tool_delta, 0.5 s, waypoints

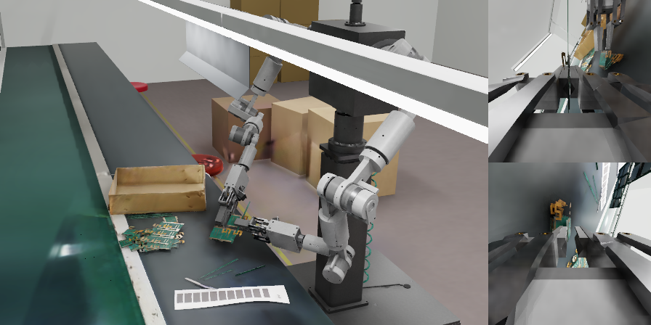R -79 863 1785, -34 59 -73, -24 -81 -53, 12. L -11 805 1638, -86 -1 51, 26 86 45, 2. Camera 917, 0 34 94, 100 0 0

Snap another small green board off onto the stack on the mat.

R501516469500500499508 L502502501500501500498
